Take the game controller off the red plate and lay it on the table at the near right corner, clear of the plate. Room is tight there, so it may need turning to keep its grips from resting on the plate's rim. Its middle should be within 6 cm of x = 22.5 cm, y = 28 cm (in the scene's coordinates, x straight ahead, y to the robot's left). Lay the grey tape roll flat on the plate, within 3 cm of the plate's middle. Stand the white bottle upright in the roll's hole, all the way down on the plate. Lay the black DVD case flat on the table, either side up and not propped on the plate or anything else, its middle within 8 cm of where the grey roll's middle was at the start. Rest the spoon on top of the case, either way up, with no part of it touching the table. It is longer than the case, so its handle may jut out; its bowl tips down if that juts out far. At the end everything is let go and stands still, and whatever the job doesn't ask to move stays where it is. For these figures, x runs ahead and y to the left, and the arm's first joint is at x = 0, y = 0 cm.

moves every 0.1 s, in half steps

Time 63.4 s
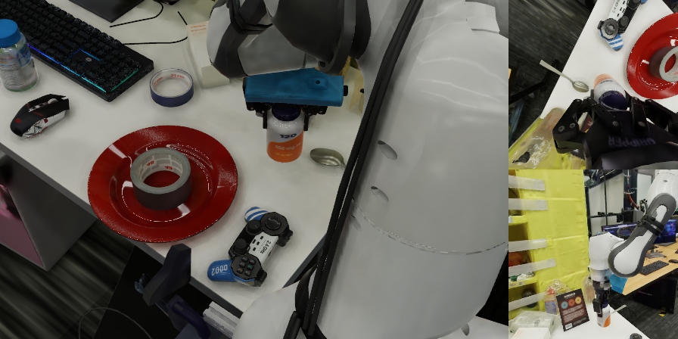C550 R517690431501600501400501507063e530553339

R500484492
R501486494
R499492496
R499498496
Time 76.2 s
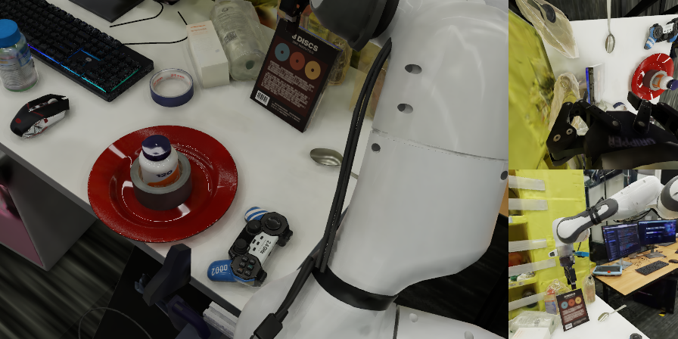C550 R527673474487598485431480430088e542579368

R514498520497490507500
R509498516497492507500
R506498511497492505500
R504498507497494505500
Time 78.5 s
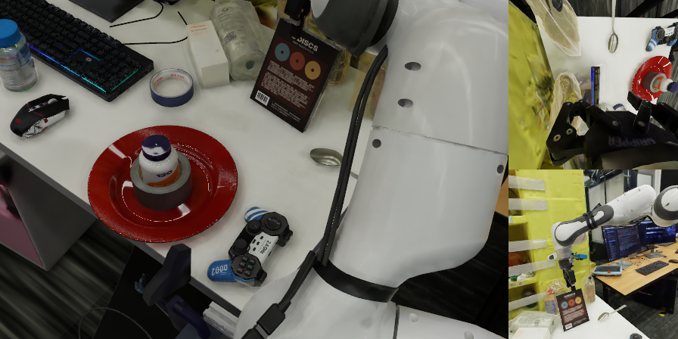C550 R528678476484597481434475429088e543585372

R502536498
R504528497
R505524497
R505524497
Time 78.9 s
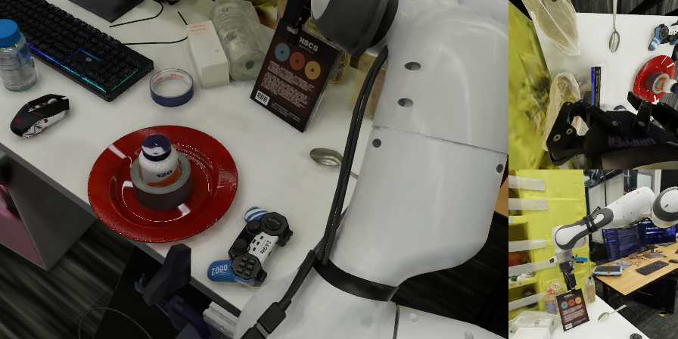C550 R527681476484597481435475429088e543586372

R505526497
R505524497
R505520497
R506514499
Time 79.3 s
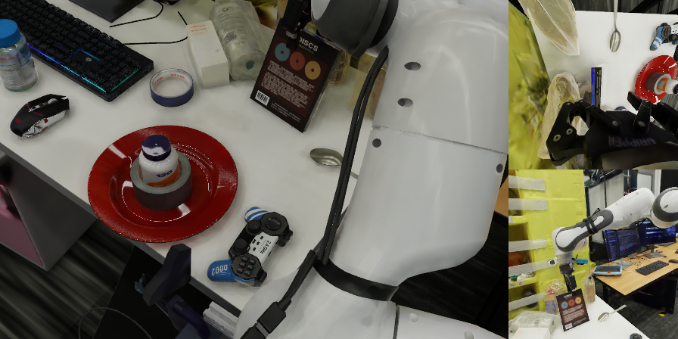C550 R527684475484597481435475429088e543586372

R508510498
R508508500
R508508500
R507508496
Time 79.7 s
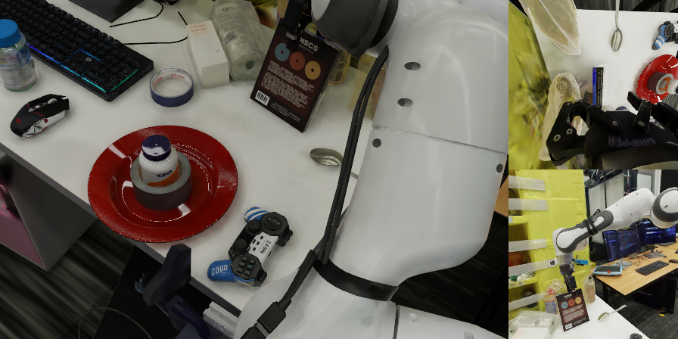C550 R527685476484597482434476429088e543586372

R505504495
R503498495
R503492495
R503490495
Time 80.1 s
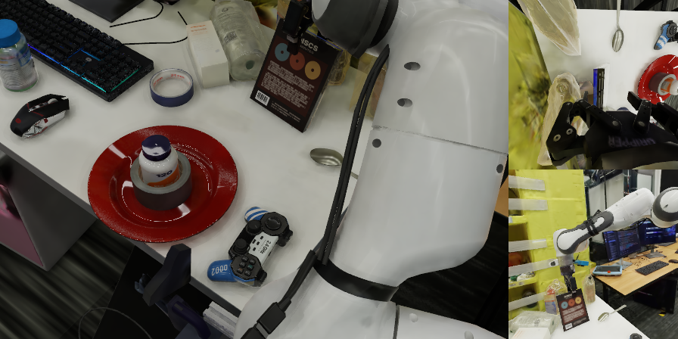C550 R527685475484597483434477429088e543586372

R504492497
R502498498
hold
R500504500
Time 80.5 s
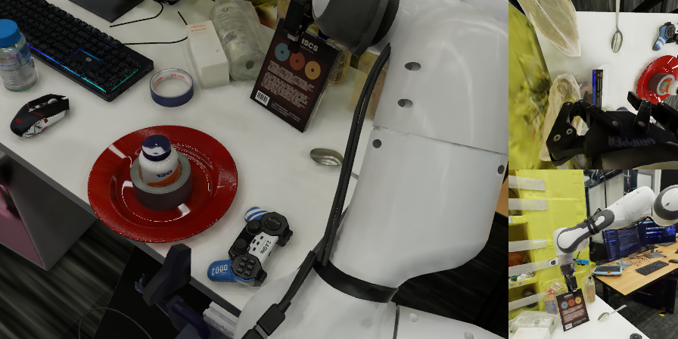C550 R528684475485597483434477428088e543585371

hold
hold
hold
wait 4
R500502502502500500460
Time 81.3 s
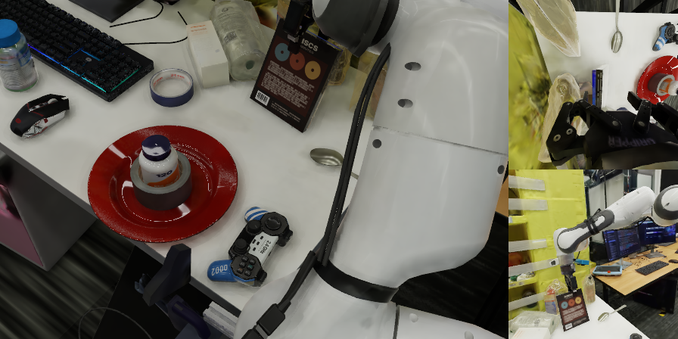C550 R528685475485597483434477428087e543585371

R500502502502500500460
R500502500500500500460
R500502498500500500460
R500502498500500500460
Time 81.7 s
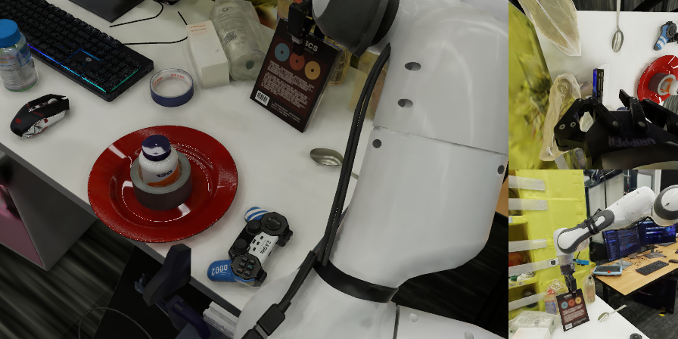C550 R528685475485597484434478428053e543585371

R500502498500500500460
R500502498500500500460
R500500498500500500461
R500498500500500500471
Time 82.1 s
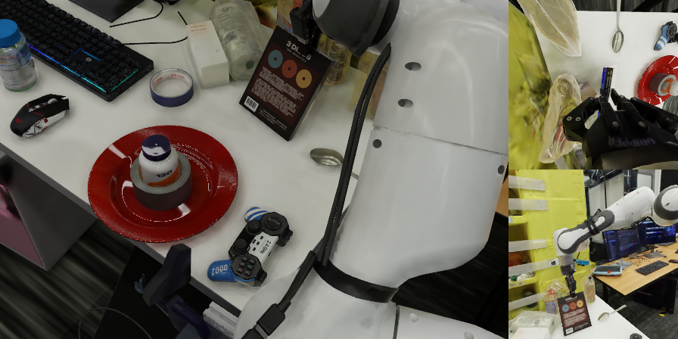C550 R528685475485597483434478428020e543585371

R498498500500500500480
R498498500500500500482
R498498500500500500482
R498488498500500500482
R495478497
R494464493
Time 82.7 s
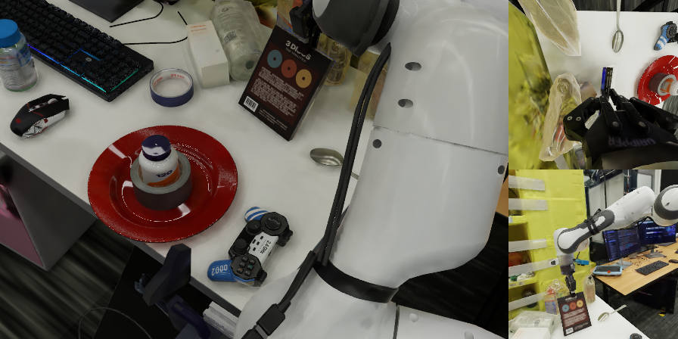C550 R528684475485598484434478428019e543584371

R492452491
R493450487
R493450483
R493464483496502501485
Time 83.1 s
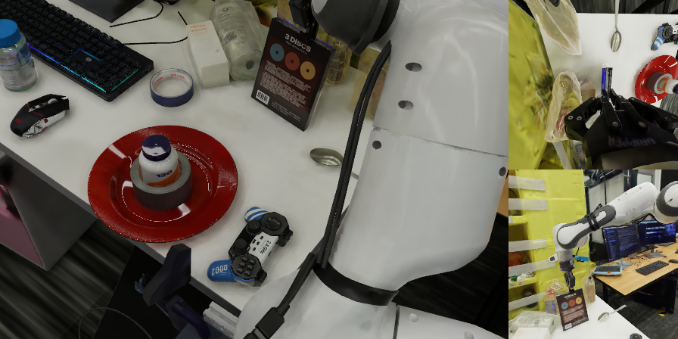C550 R527679476486598485434480427014e543582370

R493476483494502501486
R493484483495502503487
R493488485495502503487
R493488487
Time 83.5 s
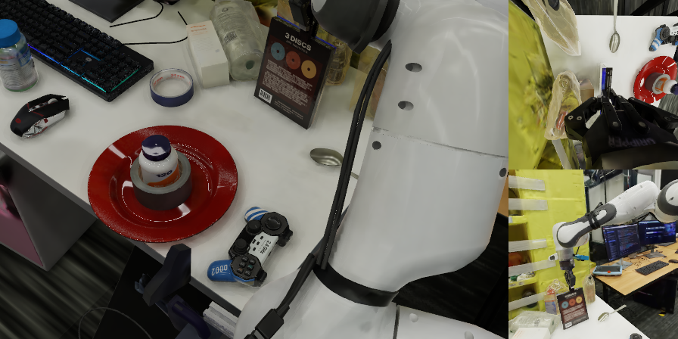C550 R527678475486598485435479427014e542581369

R494486489
R494486491
R495488495
R495492497
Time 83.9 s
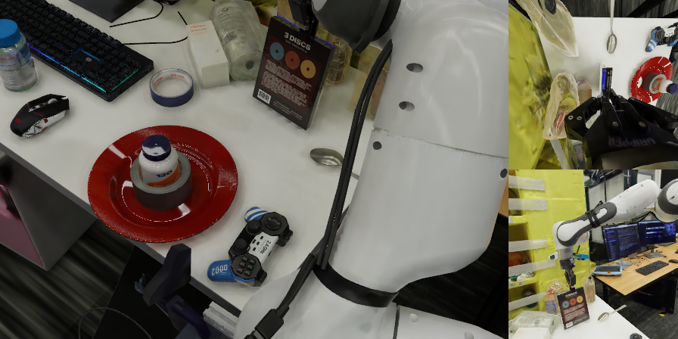C550 R527676474485597483434478428014e542581369

hold
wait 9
R506504511
R512508520
R513508522
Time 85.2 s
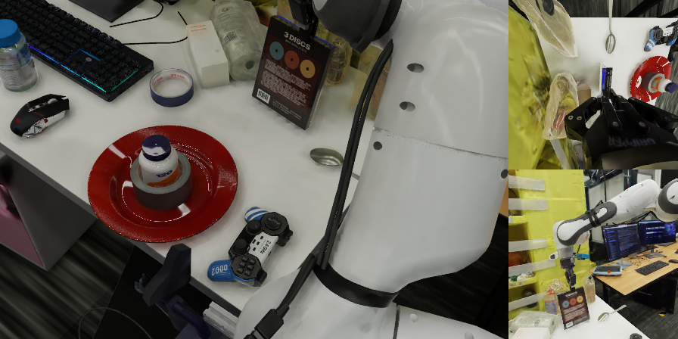C550 R527676473484597483434477429014e543581369

R514510528
R514510530
R515512532
R517512531
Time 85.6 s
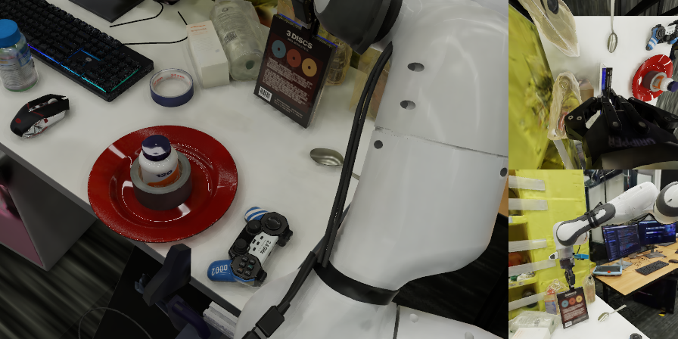C550 R528677475483597483433476429014e543583370

R514512530
R513514526
R513516524
R513514522501496496490
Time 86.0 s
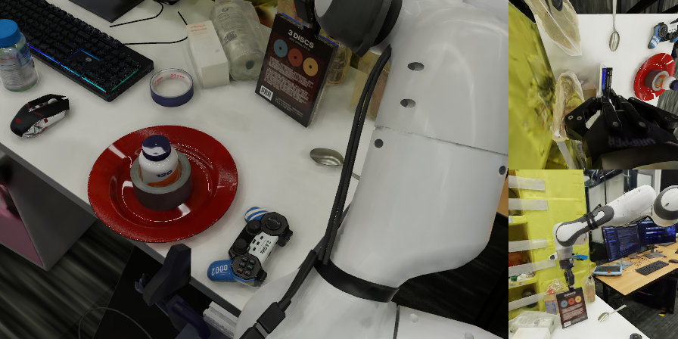C550 R529678477482597483433476430014e544585372

R510512518501496496490
R509508516501494496490
R509506516501494496490
R509506516501494496490
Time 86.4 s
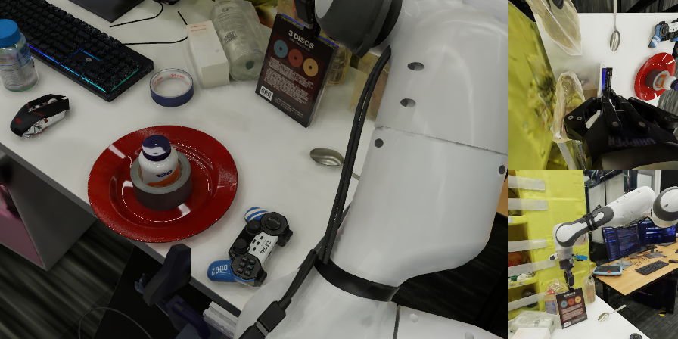C550 R529679477482597483433476430014e544586372

R509506514501494496490
R509506513501494496490
R506504511
R506504507
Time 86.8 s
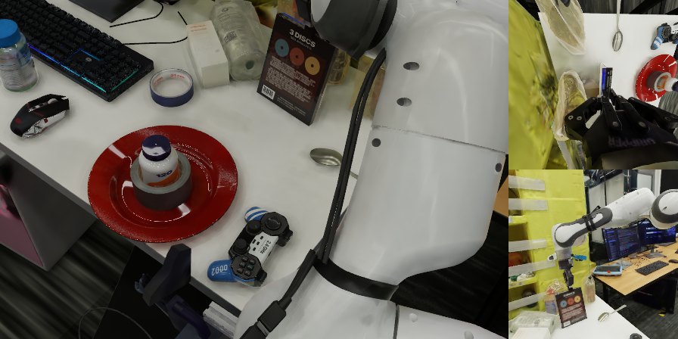C550 R529679479484597483434477428014e543588373

R505504503
R504504501
R504504499
R502504500
R502504500
R502504500
R502504500
R502504500
R502504500
R502504500
R502504500
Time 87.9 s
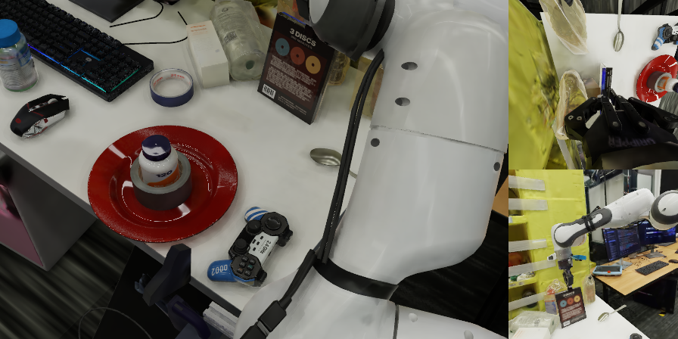C550 R530679479484597483435477428014e543588373

R502504500500502498540
R502504500500502498540
R502504500500502498540
R494498501500502502540
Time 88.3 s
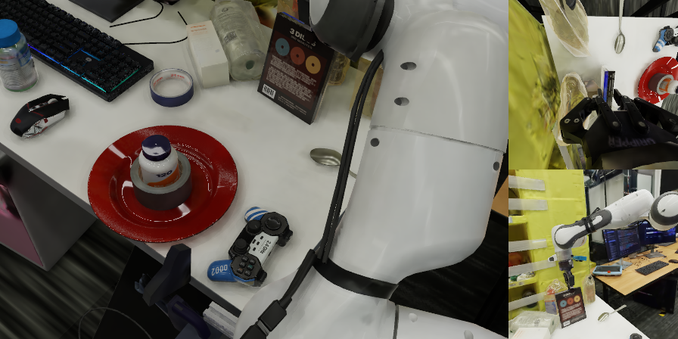C550 R531681479486597482434477428037e543589374

R490490502502502502534
R490488502502502502525
R490488500500502502517
R493488497500500502508
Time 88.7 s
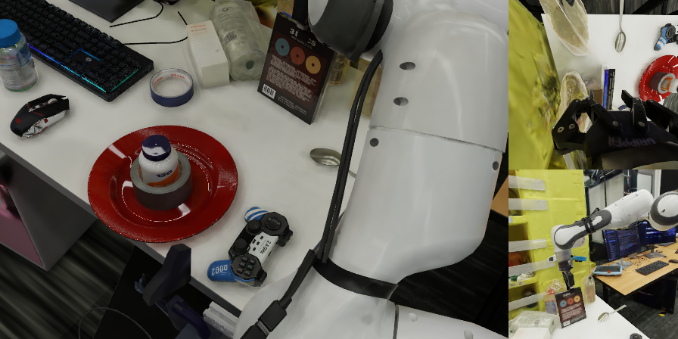C550 R530681480486598483434478428067e543589374

R492494491
R491502486
R490512482
R490520480
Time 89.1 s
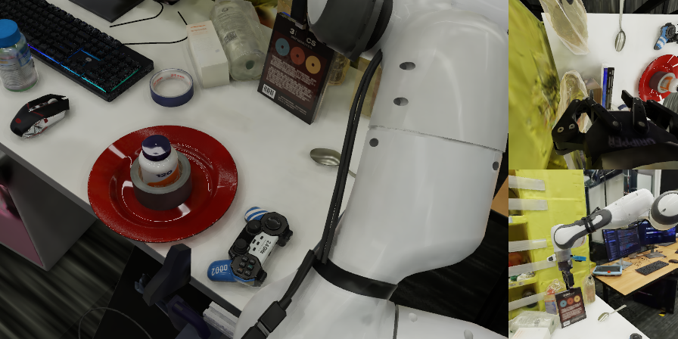C550 R530681480486598484434478428067e542588374

R489522478
R492518479
R494516481
R494514483
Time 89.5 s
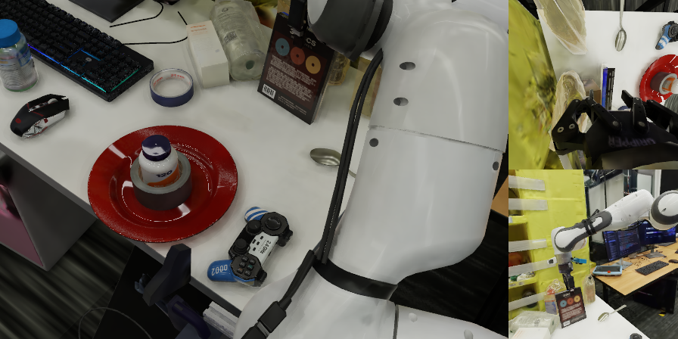C550 R529684479486598483434478428067e542588374

R496512482
R497508484
R499506484
R499502486
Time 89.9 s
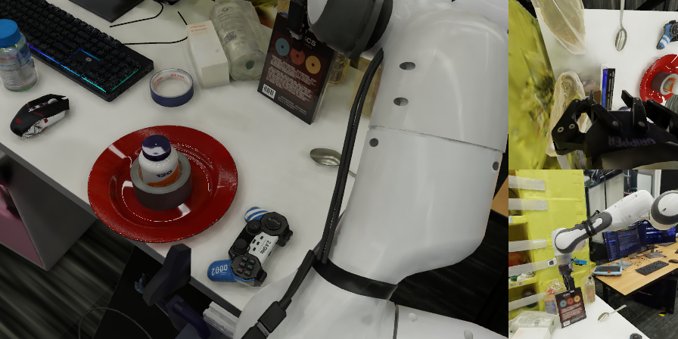C550 R528685478486598483434478428067e542588373

R499502486
R499500486
R499500486
R500500488
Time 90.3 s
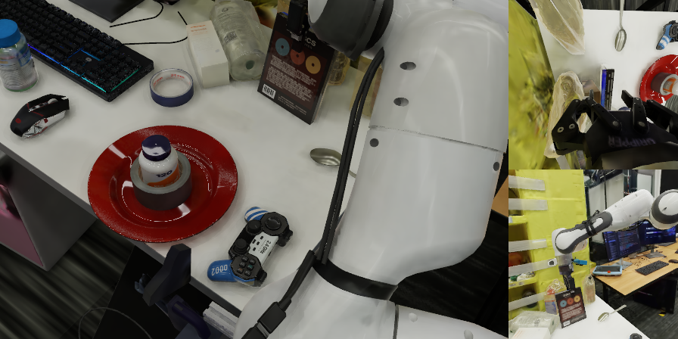C550 R528685478486598483434478428067e542588373

R500500492
R499500494
hold
hold
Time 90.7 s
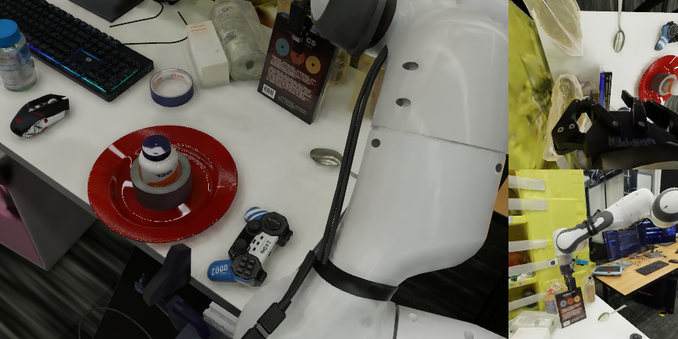C550 R528685476485597483434477428067e543586372

hold
hold
hold
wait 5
R501500504500500500460
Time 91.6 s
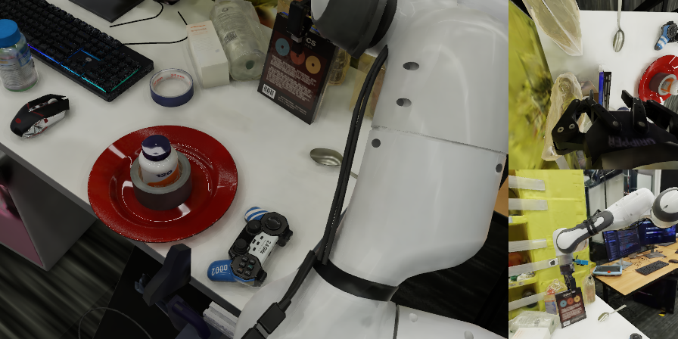C550 R528685476485597483434477428065e543586372

R501500504500500500460
R501500504500500500460
R501500504500500500460
R501500504500500500460
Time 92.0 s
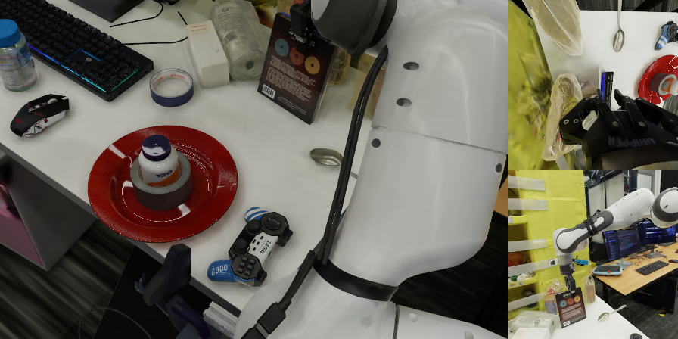C550 R528685476485597483434477428032e543586372

R500500502500500500464
R500500502500500500473
R500500502500500500479
R500502502500500500479
R500502502500500500480
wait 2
R498492500
R498482498
R495468497
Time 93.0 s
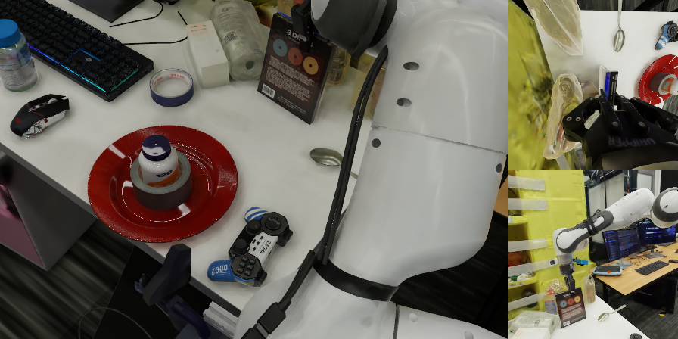C550 R528684477485597484434478428021e543586372

R492454491
R491448487
R490446482
R494456481
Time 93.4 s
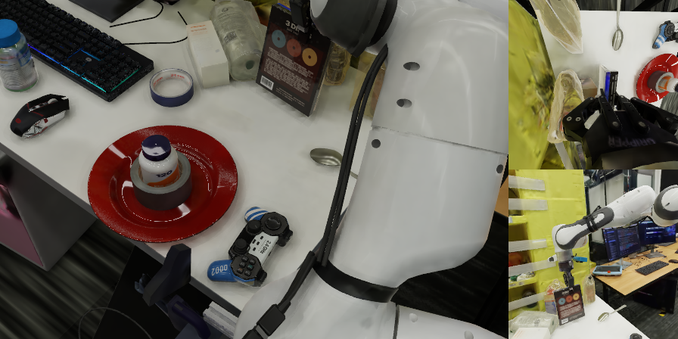C550 R527680478485598485434478428021e543585372

R496468480
R498480480
R498486482
R498488482
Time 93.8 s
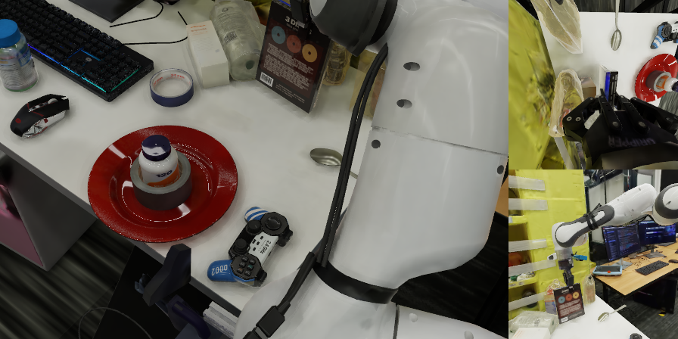C550 R527678477485598485434478428021e542584371

R498488482
R497488484
R497490486
R498492490
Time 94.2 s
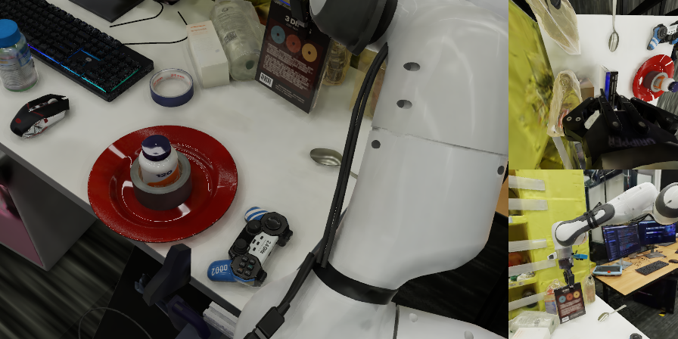C550 R527676476485597483434477428021e542583371

R500498492
R501502494
R502504498
hold
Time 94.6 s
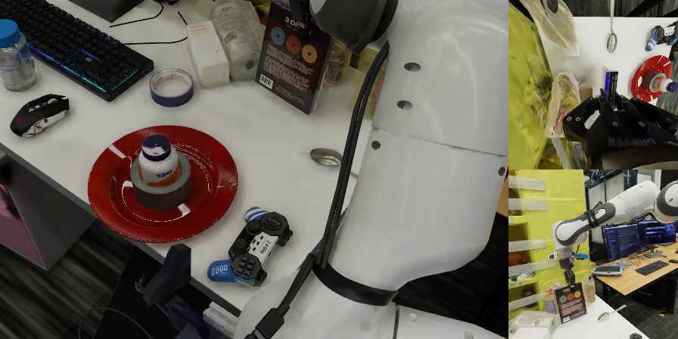C550 R527676475485597483434477428021e542582370

hold
R499500504
R499500504
R499500504
R499500504
R499500504
R499500504
R501500504
hold
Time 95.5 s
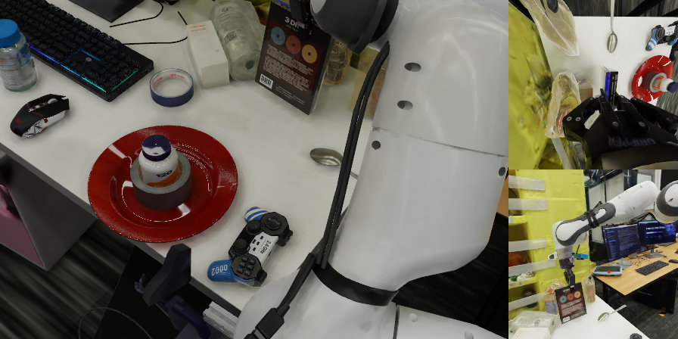C550 R527676475485597483434477428021e542582370

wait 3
R495484497
R492466491
R482444479499506504490
R472426463499512506490
R475440456496524511490
